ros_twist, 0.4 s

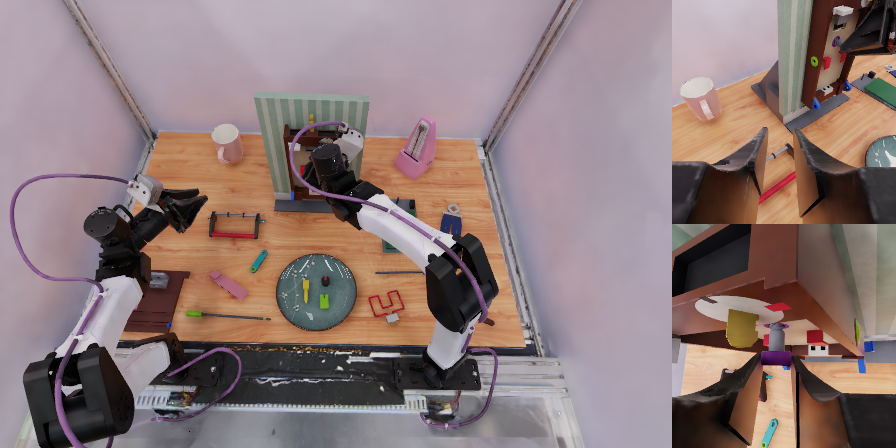R 441 -2 225, 88 24 -41, 0 -86 -50, 25. L 331 252 256, 80 -60 4, -60 -80 0, 24. Camera -120 -49 917, 50 -1 -86, 1 -100 2

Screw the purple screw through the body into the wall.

right_twist: {linear: {x: 0.019, y: 0.005, z: 0.002}, angular: {x: 0.00, y: 0.00, z: 0.00}}
right_gripper: {position: 0.000}
left_twist: {linear: {x: 0.000, y: 0.000, z: 0.000}, angular: {x: 0.00, y: 0.00, z: 0.00}}
left_gripper: {position: 0.024}
